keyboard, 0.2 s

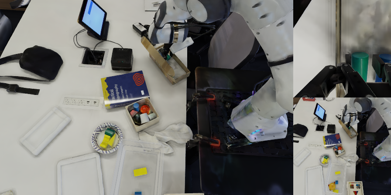R 149 895 775, 1 100 -1, -84 1 -54, 42. Camera 933, 2 88 48, 100 -2 0

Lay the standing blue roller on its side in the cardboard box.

> r12 s1
